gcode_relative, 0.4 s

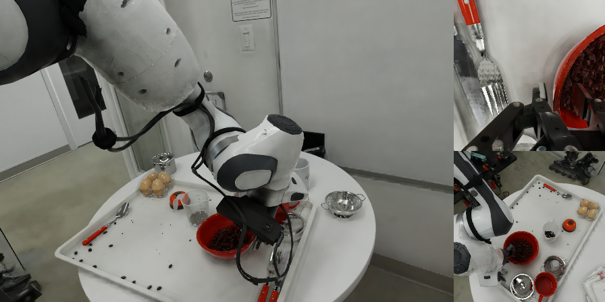R 583 -193 58, -1 33 -94, 0 94 33, 30. Camera 120 -516 576, 72 55 -43, 54 -83 -14

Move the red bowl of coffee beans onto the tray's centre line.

G91 G1 X0.2 Y0.0 Z-0.4 A0.0 B0.0 C0.0 S31.3
